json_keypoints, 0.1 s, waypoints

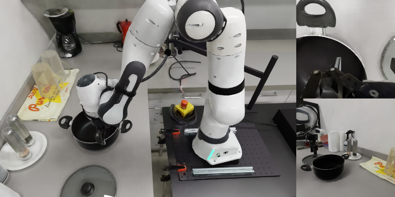R 473 -40 146, -6 -2 -100, 10 99 -2, 88. Camera 299 528 929, -3 -72 -70, -100 4 0
{"arm": {"points": [480.7, -38.3, 265.4, 468.1, -93.8, 146.8, 478.6, 13.2, 144.4]}}

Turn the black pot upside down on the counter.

{"arm": {"points": [399.9, -101.7, 275.5, 388.4, -156.6, 156.6, 399.9, -49.9, 154.7]}}
